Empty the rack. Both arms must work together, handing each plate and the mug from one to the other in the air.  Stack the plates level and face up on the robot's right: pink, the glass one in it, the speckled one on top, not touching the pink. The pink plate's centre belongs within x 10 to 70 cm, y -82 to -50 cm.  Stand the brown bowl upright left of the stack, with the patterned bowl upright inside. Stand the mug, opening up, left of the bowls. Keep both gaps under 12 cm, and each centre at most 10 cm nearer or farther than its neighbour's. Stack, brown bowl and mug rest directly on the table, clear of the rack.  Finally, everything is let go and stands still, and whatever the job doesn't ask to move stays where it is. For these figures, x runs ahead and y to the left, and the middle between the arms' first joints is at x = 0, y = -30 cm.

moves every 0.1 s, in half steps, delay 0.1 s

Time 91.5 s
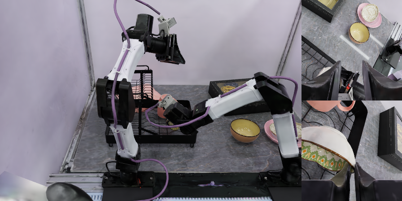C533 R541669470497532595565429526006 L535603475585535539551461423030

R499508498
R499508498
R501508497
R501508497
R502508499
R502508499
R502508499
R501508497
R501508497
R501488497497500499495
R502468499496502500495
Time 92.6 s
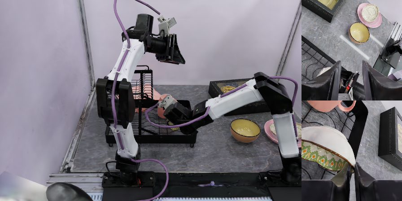C533 R541669470497533594566429527006 L535603475585535539551461423030

R513458499485510506495
R519446498474518515495
R535446496466524521495
R561456496459528522495
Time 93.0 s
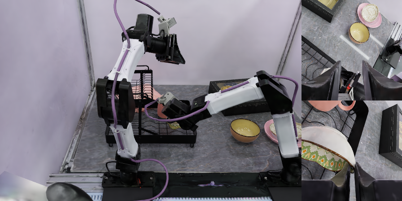C533 R540665469498539592569434530006 L535603475585535539551461423030

R586470492456530519495
R595474488453530518495
R595474483452530520495
R594474481451530523495
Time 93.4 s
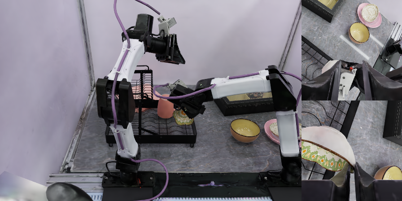C533 R550661470506557582579447531006 L535603475585535539551461423030

R596478481451528523495
R595482479451528523495
R595488477450528521495
R597498474450526519495
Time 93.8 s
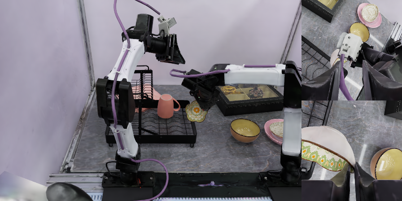C533 R564657471509573567589464528006 L535603475585535539551461423030

R599508471447524518495
R601514468447524518495
R600516464447522518495
R595518464445520519495
